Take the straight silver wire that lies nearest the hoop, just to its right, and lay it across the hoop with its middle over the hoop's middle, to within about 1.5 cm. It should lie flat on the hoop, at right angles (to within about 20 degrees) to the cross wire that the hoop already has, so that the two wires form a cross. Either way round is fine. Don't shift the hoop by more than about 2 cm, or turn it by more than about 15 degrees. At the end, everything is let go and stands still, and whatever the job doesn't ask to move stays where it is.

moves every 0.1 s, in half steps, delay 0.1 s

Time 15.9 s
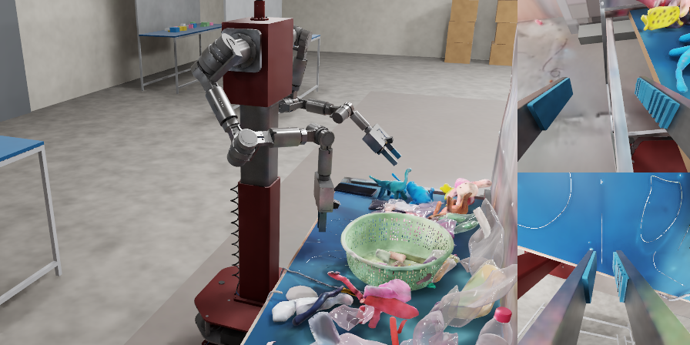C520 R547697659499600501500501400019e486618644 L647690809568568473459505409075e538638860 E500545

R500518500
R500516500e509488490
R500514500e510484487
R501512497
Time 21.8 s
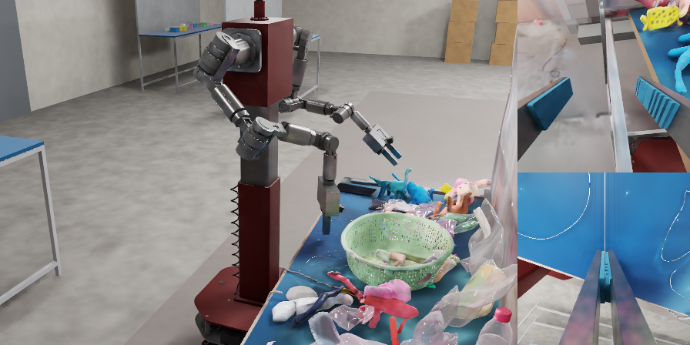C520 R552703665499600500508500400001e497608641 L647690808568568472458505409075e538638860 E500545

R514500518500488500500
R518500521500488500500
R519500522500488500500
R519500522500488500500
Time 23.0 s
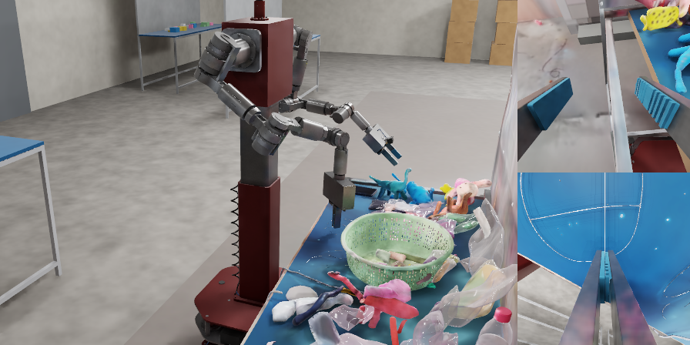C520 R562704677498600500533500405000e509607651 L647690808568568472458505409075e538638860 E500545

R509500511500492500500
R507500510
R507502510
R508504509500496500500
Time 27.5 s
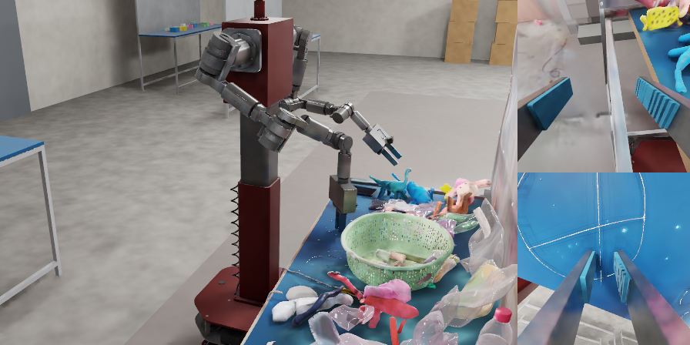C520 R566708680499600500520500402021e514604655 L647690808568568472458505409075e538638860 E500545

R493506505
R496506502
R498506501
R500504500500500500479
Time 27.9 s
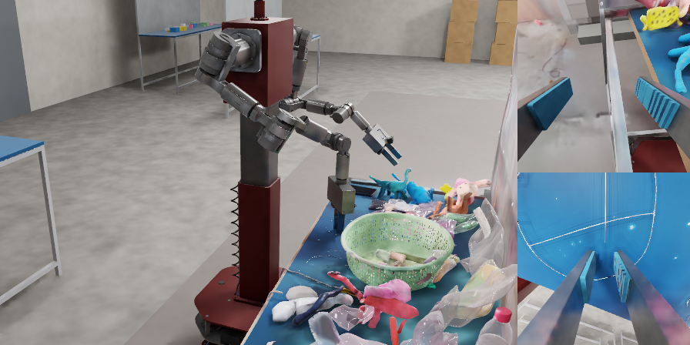C520 R565709681499600500520500402021e514605655 L647690808568568472458505409075e538638860 E500545

R500502500500500500479
hold
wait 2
R500494500
R500488500
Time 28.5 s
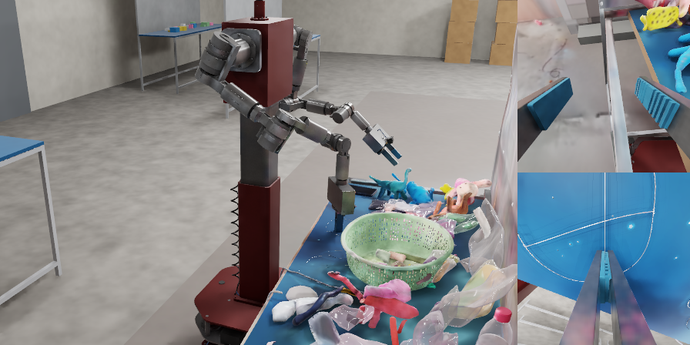C520 R564709681499600500520500402000e514605655 L647690808568568472458505409075e538638860 E500545

R499482498
R499476498
R501486497e493504494
Re492510501
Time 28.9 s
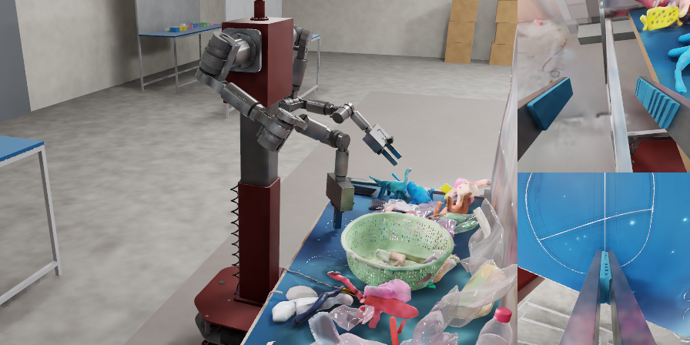C520 R564706681499600500520500402000e513604654 L647690808568568472458505409075e538638860 E500545

hold
hold
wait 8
R502500506500492500500
R505500507500486500500
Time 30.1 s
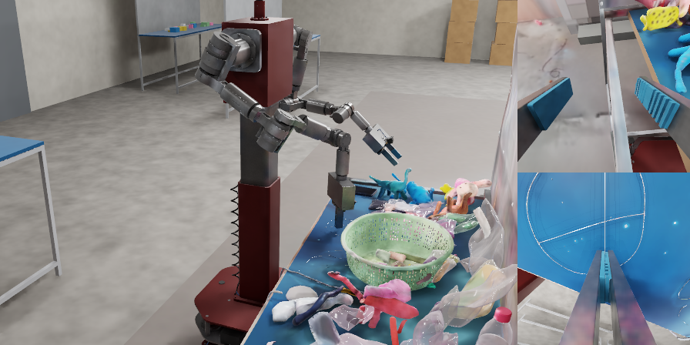C520 R565705681499600500521500402000e513605654 L647690808568568472458505409075e538638860 E500545

R504500509500486500500
R502500506500492500500
R502502506500492500500
R502502506500488500500
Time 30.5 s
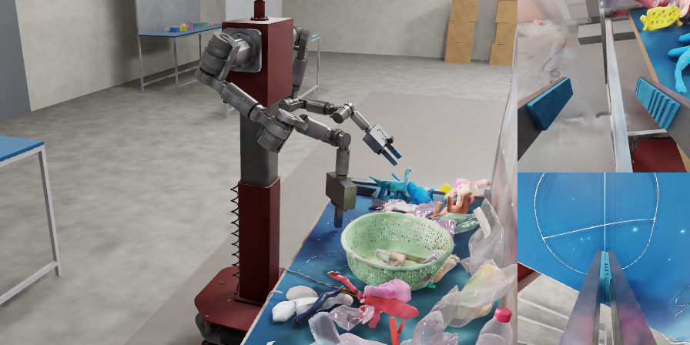C520 R564706682498600500530500404001e514605655 L647690808568568472458505409075e538638860 E500545

R502502506500490500500
R504500505500490500500
R503500507500488500500
R503502507500490500500
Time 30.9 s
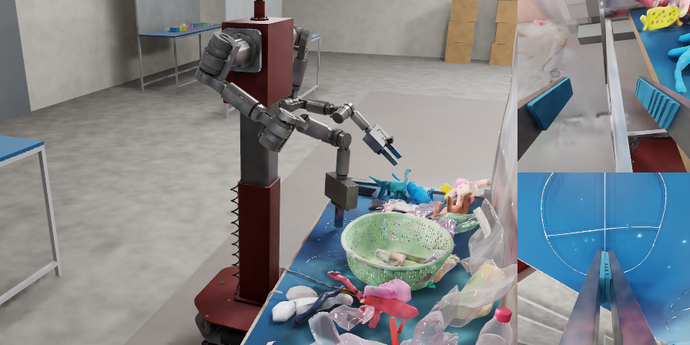C520 R565706683498600499538500407001e515604656 L647690808568568472458505409075e538638860 E500545

R502502504500494500500
R503502501
R501504502
R502506504502498499500
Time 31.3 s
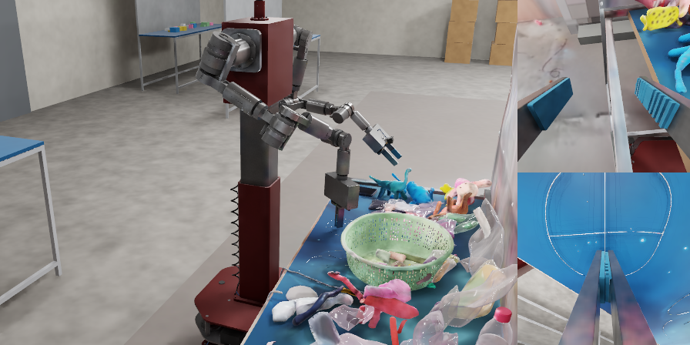C520 R565707684498600499541500409001e516602657 L647690808568568472458505409075e538638860 E500545

R501504502e512484502
R502502499
R500506500
R500504500
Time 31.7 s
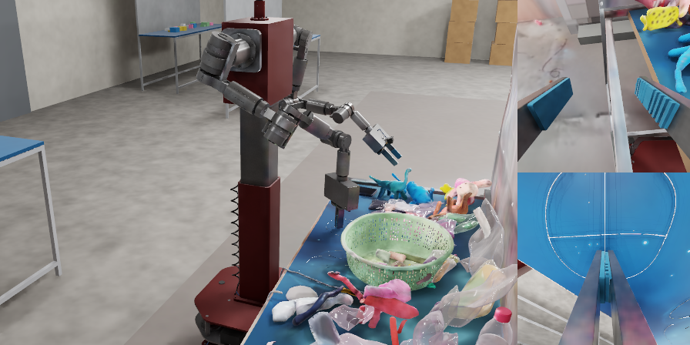C520 R565708685499600500542501409001e518600657 L647690808568568472458505409075e538638860 E500545

hold
hold
hold
R502502499
R506502498
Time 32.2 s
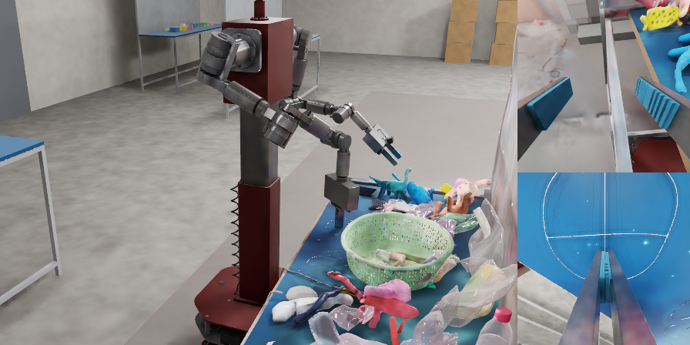C520 R565708685499600500542501409001e518600657 L647690808568568472458505409075e538638860 E500545

R506500499
R506500498
R504502498
R504504498
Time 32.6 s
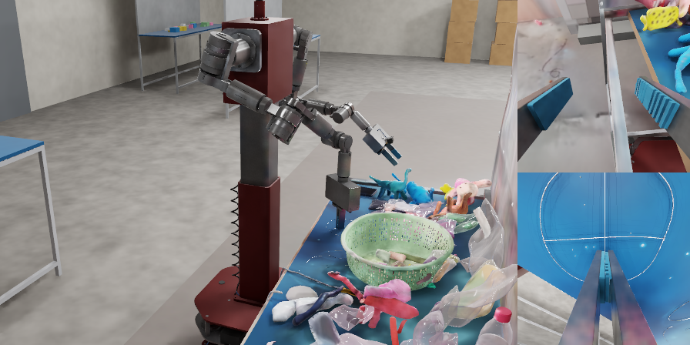C520 R566708684499600500542500409001e521596658 L647690808568568472458505409075e538638860 E500545

R502504499
hold
hold
hold
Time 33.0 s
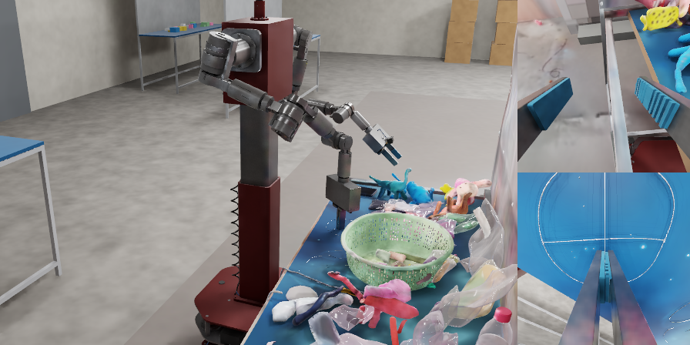C520 R567709684499600500542500409001e523594659 L647690808568568472458505409075e538638860 E500545

hold
R500500500500500500514
R500500500500500500514
R500500500500500500505
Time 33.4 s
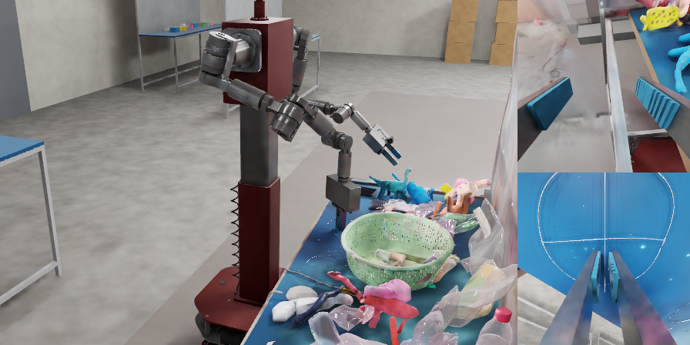C520 R567709684499600500542500409012e523594659 L647690808568568472458505409075e538638860 E500545

hold
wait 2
R500492500500500500508
R500484500500500500508
R501478497500500500526
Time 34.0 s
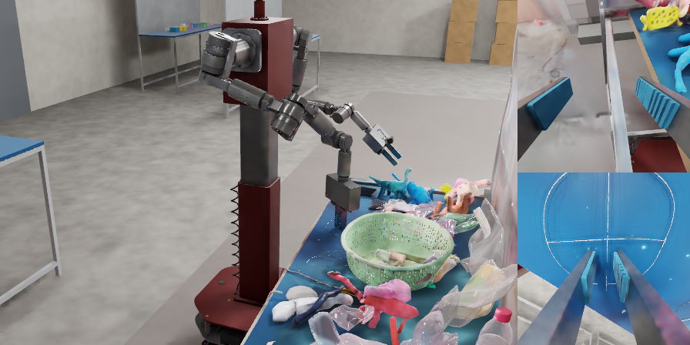C520 R567708685499600500542501409021e523594658 L647690808568568472458505409075e538638860 E500545

R501474497500500500525e483512481
R502474499500500500506e478520479
R497480499
R495478498500500500528
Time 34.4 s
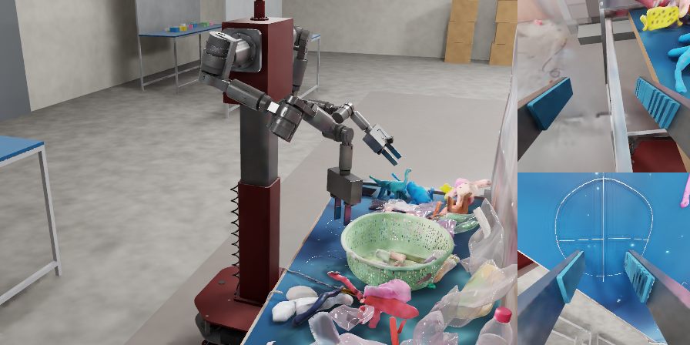C520 R567702684499600500543500410046e521594655 L647690808568568472458505409075e538638860 E500545

R493474494500500500528
R493474494500500500507e480514480
R493474494e475522483
R491476495
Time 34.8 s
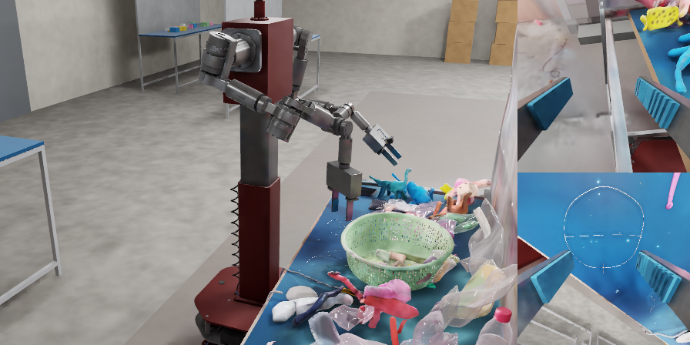C520 R567696684500600500543500410074e518594651 L647690808568568472458505409075e538638860 E500545

R491476495
R496484495
R499494498e488516498
Re490520502
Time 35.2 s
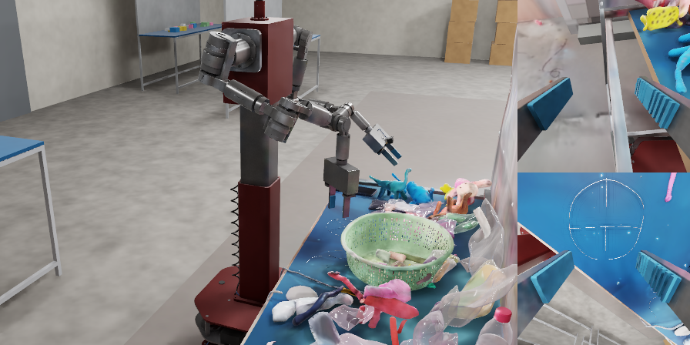C520 R565692683499600500543501410074e516594648 L647690808568568472458505409075e538638860 E500545

hold
hold
hold
hold
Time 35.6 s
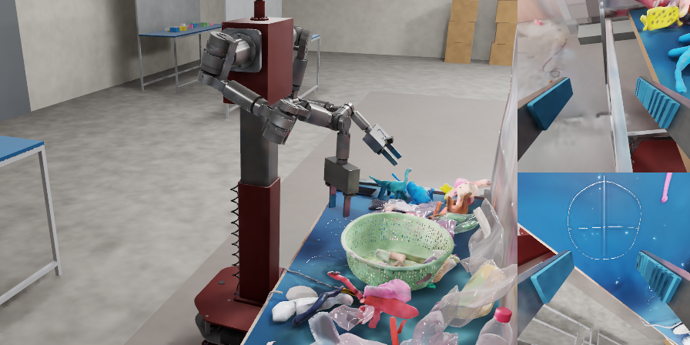C520 R565692683499600500542500409074e515596648 L647690808568568472458505409075e538638860 E500545

hold
hold
hold
hold
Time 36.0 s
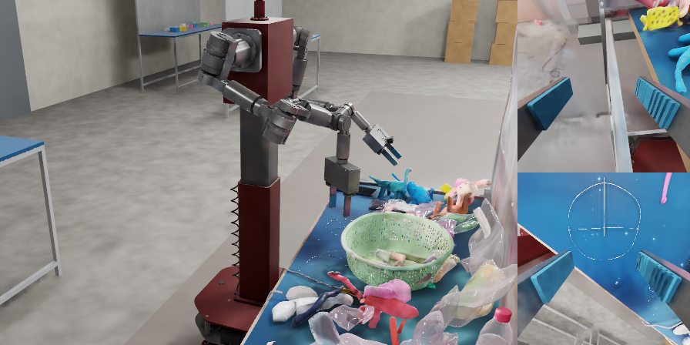C520 R565692683499600500542500409074e515596648 L647690808568568472458505409075e538638860 E500545

hold
hold
hold
hold
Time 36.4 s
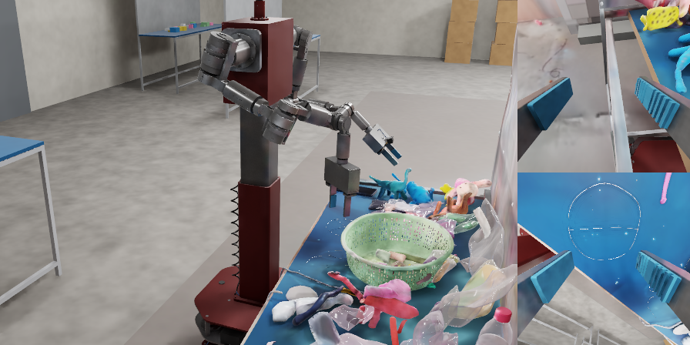C520 R565692683499600500542500409074e515596648 L647690808568568472458505409075e538638860 E500545

hold
hold
hold
hold
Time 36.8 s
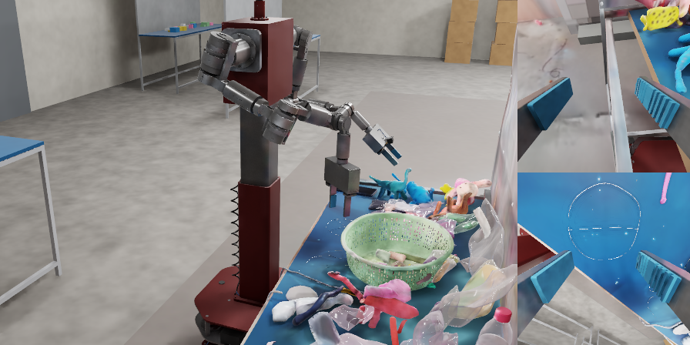C520 R565692683499600500542500409074e515596648 L647690808568568472458505409075e538638860 E500545

done
